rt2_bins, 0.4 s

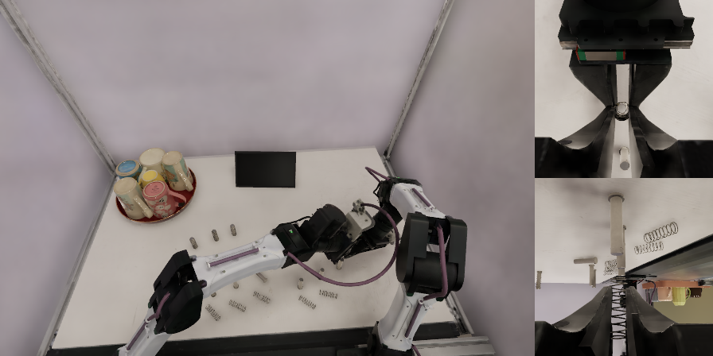R 261 -276 96, -19 45 -87, -93 -36 1, 14. L 256 -262 134, 28 -76 -59, -94 -35 1, 15. Camera -105 -46 859, 66 -1 -75, -5 -100 -3

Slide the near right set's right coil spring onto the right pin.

0 128 128 122 126 126 128 255 128 127 123 128 128 128 217
